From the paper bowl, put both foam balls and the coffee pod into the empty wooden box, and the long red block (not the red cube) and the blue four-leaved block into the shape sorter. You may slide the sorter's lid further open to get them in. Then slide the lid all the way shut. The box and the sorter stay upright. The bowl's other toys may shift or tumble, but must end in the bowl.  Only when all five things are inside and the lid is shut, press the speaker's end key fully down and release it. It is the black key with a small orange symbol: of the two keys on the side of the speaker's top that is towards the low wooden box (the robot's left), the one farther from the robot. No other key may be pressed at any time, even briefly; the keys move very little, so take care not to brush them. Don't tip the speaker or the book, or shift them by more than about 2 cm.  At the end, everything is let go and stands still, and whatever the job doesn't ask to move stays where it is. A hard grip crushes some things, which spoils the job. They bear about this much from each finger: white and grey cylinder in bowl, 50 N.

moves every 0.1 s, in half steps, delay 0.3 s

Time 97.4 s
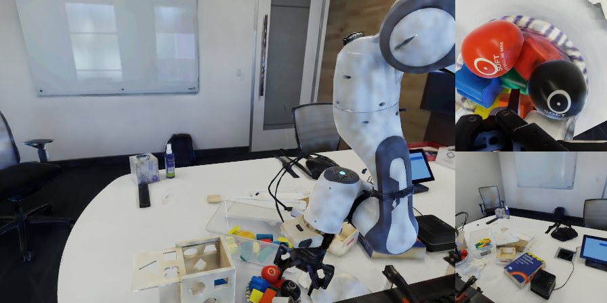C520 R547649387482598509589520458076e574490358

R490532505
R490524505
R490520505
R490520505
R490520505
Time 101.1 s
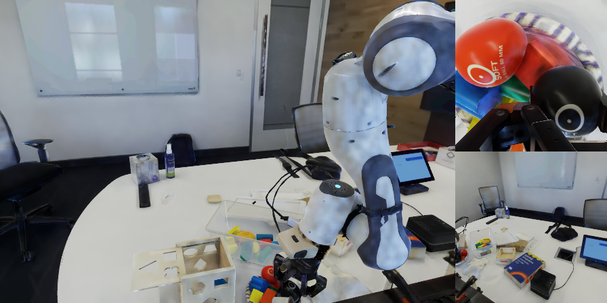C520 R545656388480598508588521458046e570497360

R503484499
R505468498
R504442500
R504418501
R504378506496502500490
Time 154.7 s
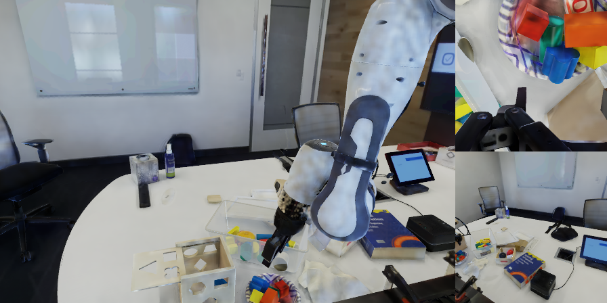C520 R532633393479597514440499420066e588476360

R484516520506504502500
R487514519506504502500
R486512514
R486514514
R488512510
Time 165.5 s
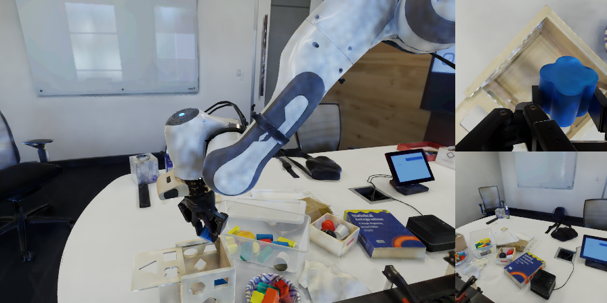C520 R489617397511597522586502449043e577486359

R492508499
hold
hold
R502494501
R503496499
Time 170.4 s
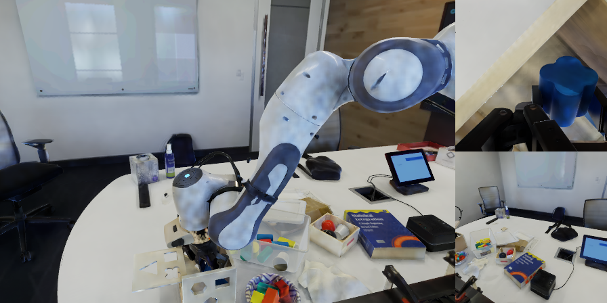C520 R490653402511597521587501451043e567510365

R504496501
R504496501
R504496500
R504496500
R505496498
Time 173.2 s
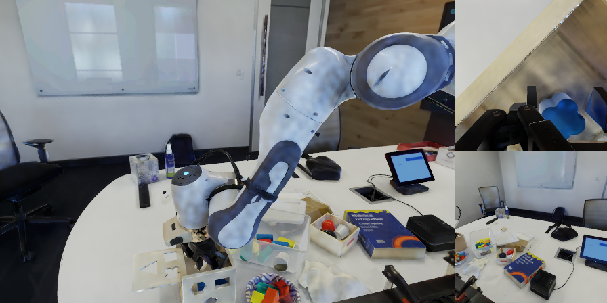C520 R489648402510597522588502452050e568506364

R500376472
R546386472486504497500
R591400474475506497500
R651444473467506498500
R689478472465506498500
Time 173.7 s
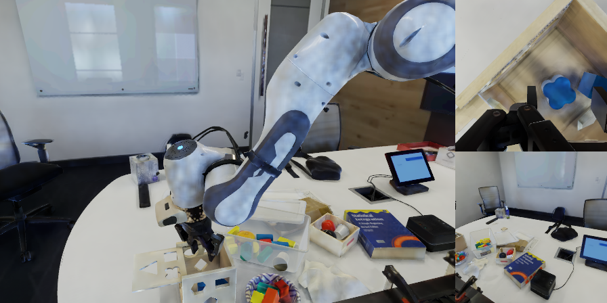C520 R487628398509597524588503452050e574494362

R694514465466506500500
R682534458466504505500
R642544457470504506500
R607546459475502505500
R563536468483502506500
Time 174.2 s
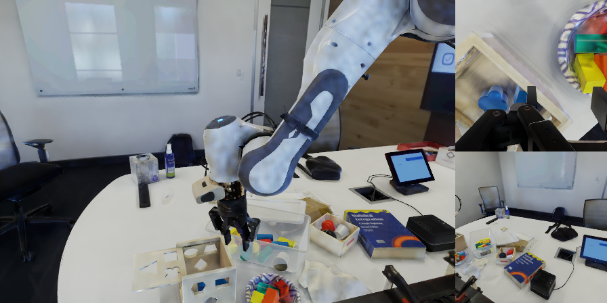C520 R517625396513599505585492448050e588480366

R531526475486500508500
R506512483491500507500
R492504488493500506500
R485500494495500507500
R482498496495500507500
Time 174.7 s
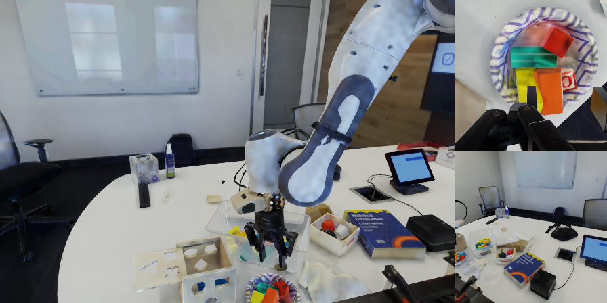C520 R534632391513599496585487448050e594477370

R482498498495500507500
R484498498495500507500
R487498500
R491500501
R496500500
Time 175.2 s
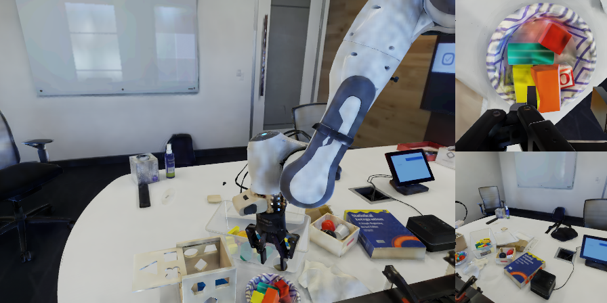C520 R533632390511599494585487448050e594477370

hold
hold
hold
R500518500501496498500
R500534500501494498500
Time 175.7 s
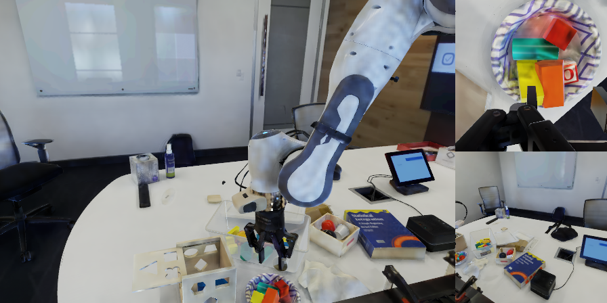C520 R532632390510599493585488449050e594478371

R500560500501488498500
R500584500501482498500
R500588504503482499500
R497584508503484499500
R497574509505490498500
R496564511505492498500
R497558509505494498500
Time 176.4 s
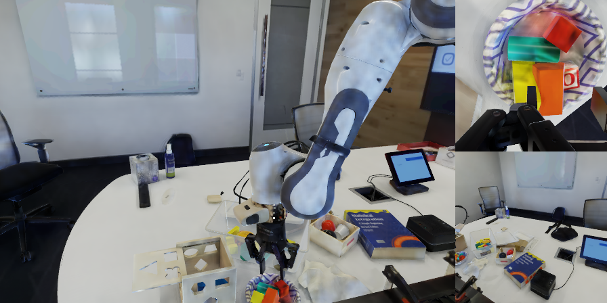C520 R534642388510599492588488455050e591482374

R497554509505496498500
R499548508505496498500
R501544509507496498500
R499534508507496498500
R499524508507496498500
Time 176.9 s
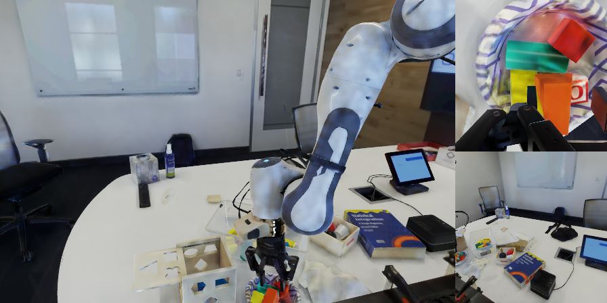C520 R534650388510599491589487456050e587489377

R497518509507498498500
R496514511507498498500
R496514511508498496500
R497514509506498496500
R496512505505500498500
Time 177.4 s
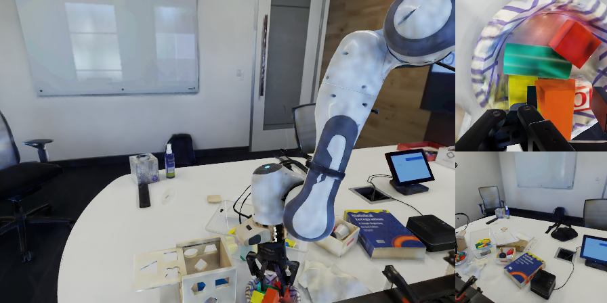C520 R535653388509599491589488457050e585491377

R497510503
R501506503
hold
hold
hold
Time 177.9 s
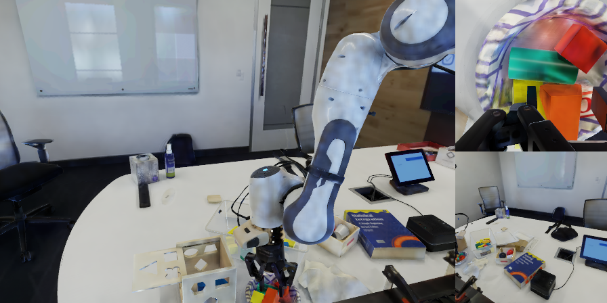C520 R534655389511599494590488457050e584492377

hold
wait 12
R501496498500500500460
R501496498500500500460
R501496498500500500460
R501496498500500500463
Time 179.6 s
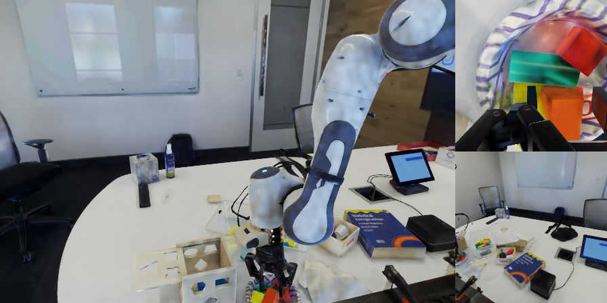C520 R534655389511599494590488457048e584492377

R501496498500500500472
R501496498500500500472
R500498500500500500472
R500498500
R502484501
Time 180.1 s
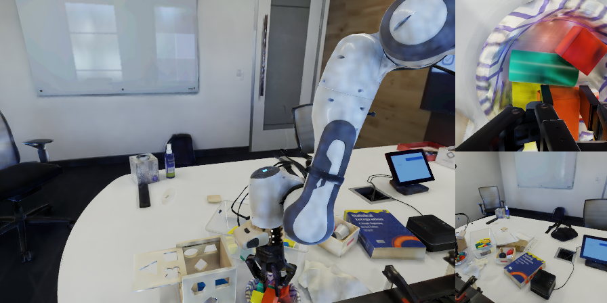C520 R534654389511599495590488457028e584492376

R503470499
R504446500
R507424498
R508388501503500497490
R511356500508500496490
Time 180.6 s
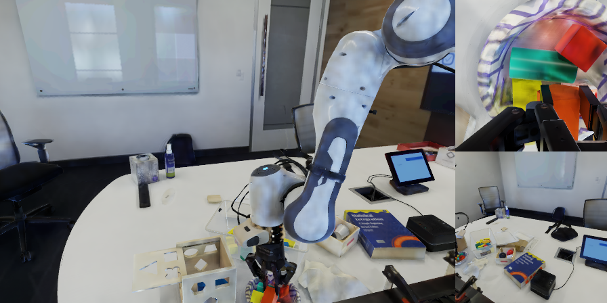C520 R533652389509599495590489457028e586489375

R506328500513500499490
R504310500516502497490
R459346506520504499490
R415390516520504499490
R371450525519504501490
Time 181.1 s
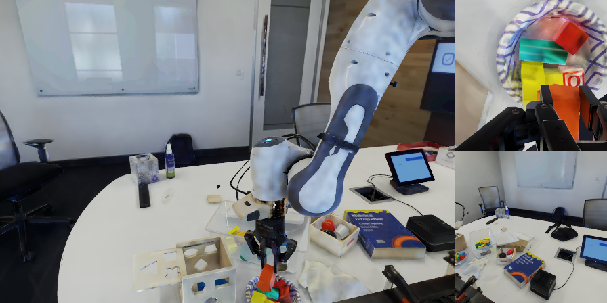C520 R531629390507600501590494457028e594476369

R340496530518504498490
R332526538516504497490
R333544543514504497490
R356550545512502496490
R375546543512502496490
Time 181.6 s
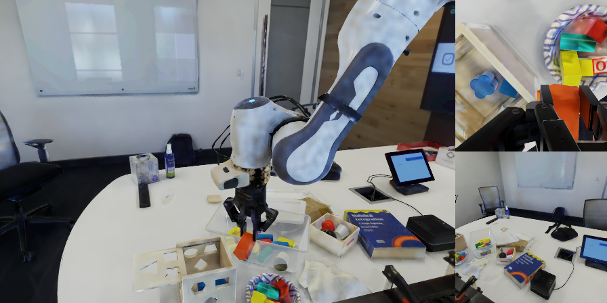C520 R511611393503599514590504456028e595471360

R406538536510502495490
R430530527508502495490
R454522519507502494490
R473518516505502493490
R484514513505500493490
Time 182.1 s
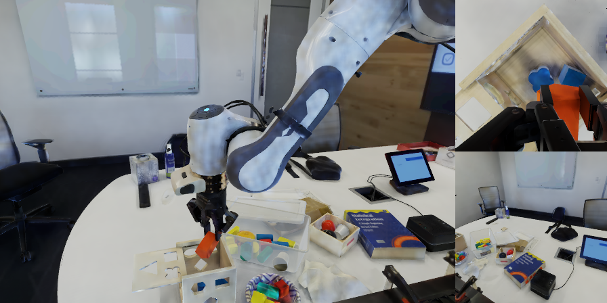C520 R491616398502598519589507455028e583482363

R490514511505500493490
R490512509503500492490
R491512507503500492490
R490512505
R492510504
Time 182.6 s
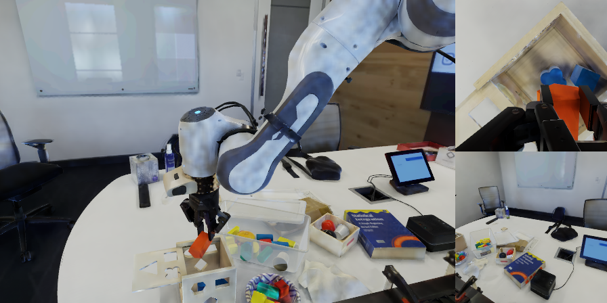C520 R489617399502598520589507455028e580485363

R495506502
hold
hold
R502496501
R503496499
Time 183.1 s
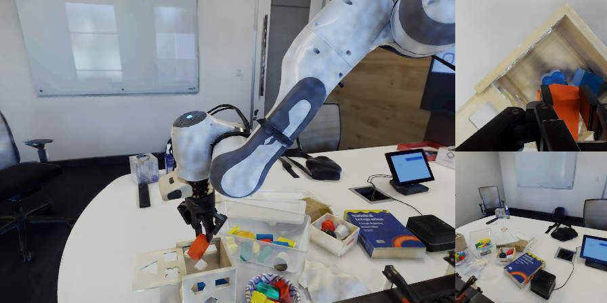C520 R487619400505598521589505455028e578487363

R503498497
R503498497
R503498497
R505498498
R505498498
R505498498
R505498498
R505498498
R505498498
R503498497
R503496499
R503496499
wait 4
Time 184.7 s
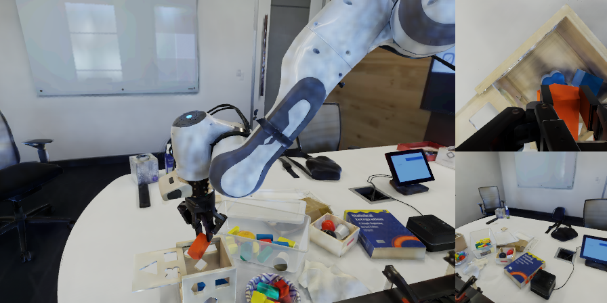C520 R488618400505598521589505455028e578487363

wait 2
R496502499
R496502499
R497516497497502501490
R497530497493502502490
R494550498490502503490
R492568499489500502490
R487580501489500502490
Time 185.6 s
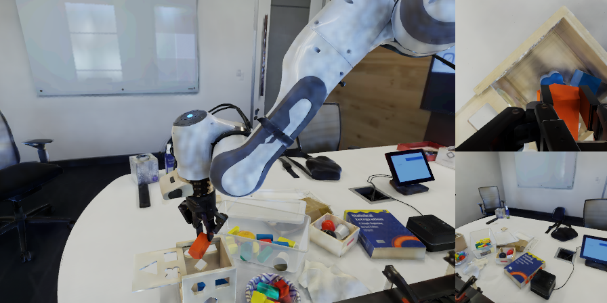C520 R489619399506598520589504454028e578488364

R482586502490500503490
R475584504492500504490
R473584503496500505490
R473580505
R476576508
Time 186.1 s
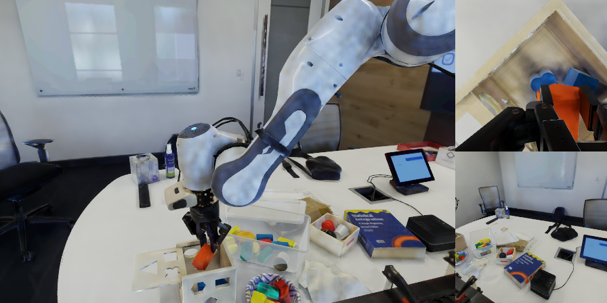C520 R491631399507599514589501454028e576493367

R477570511
R478564513
R480558514
R480554514505500504490
R482546513506498502490
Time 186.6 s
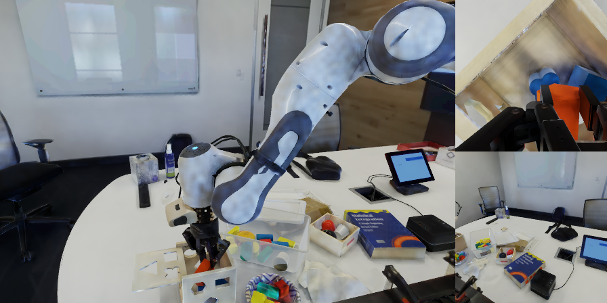C520 R490641398506599511589500454028e574500369

R484540513508498503490
R482532513508498503490
R482524513508498503490
R482518513508498503490
R482516513508498503490
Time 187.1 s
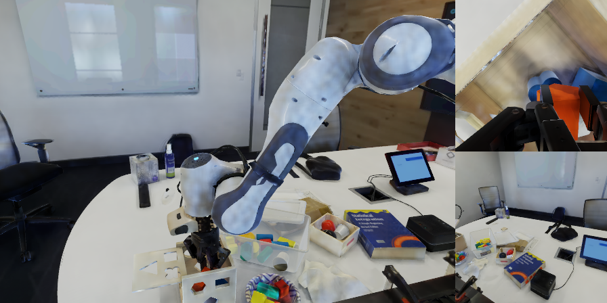C520 R491646397506599510588499453028e572504370

R482516513508498503490
R482516513508498503490
R485516512508498503490
R489512507506500502490
R495512502
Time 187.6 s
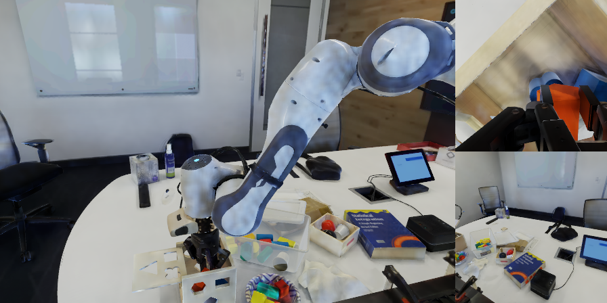C520 R490647398505599511589500454028e572504370

R497512501
R499512502
R502512501
R502512501
R502512501500500500514
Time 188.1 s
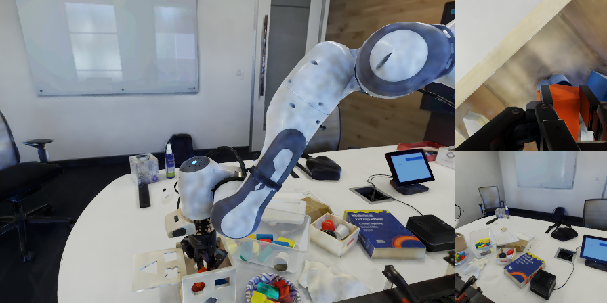C520 R488647399504599513589502454028e571505369

R502512501500500500508
R502510501500500500508
R503504499
R503482499
R503464499
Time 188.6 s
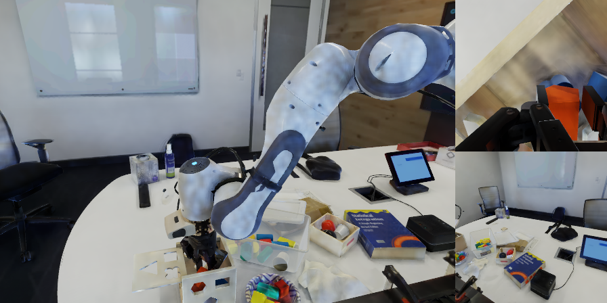C520 R488649399504599513589502454035e571506369

R503440497
R506422496
R508394495
R517376489
R520348486492512499500
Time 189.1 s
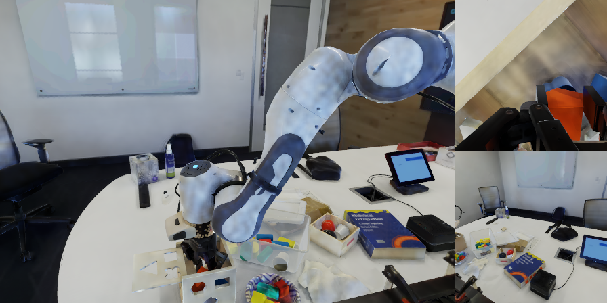C520 R487648400503599514589504454035e571505369

R523330483486522503500
R482352468475544514500
R442386455466560522500
R400442435463568525500
R367486427461570526500
